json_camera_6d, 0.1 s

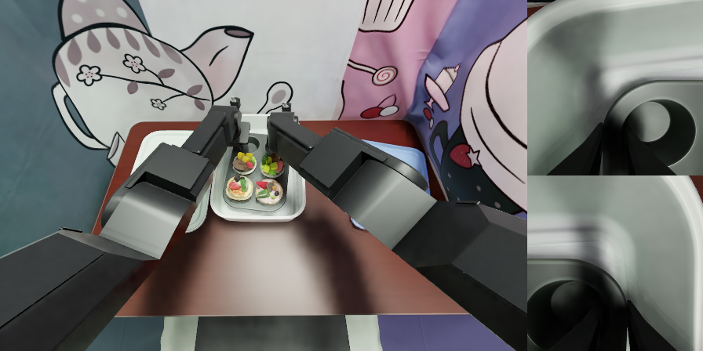R 74 -84 742, 16 26 95, 98 3 -17, 24. L -85 -102 751, 8 26 96, 99 8 -10, 20. Base. Camera 628, -1 -50 -86
{"right": {"position": [0.074, -0.084, 0.742], "rotation": [0.076, -0.966, 0.248, 0.985, 0.033, -0.172], "gripper": 0.024}, "left": {"position": [-0.085, -0.102, 0.751], "rotation": [0.099, -0.964, 0.248, 0.992, 0.076, -0.098], "gripper": 0.020}, "base": [0.000, 0.000, 0.000]}

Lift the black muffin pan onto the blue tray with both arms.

{"right": {"position": [0.074, -0.089, 0.740], "rotation": [0.074, -0.966, 0.246, 0.985, 0.032, -0.171], "gripper": 0.000}, "left": {"position": [-0.085, -0.108, 0.748], "rotation": [0.100, -0.964, 0.245, 0.992, 0.078, -0.099], "gripper": 0.000}, "base": [0.000, 0.000, 0.001]}
